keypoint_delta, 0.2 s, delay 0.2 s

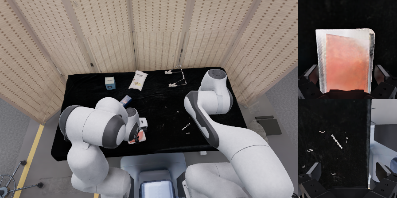R 259 833 420, 0 100 -2, 5 -2 -100, 85. L -116 1132 389, 2 100 -8, 23 -9 -97, 85. Camera 1148, -2 85 53, 100 2 0

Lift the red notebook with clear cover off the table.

L502508485496509518496492519
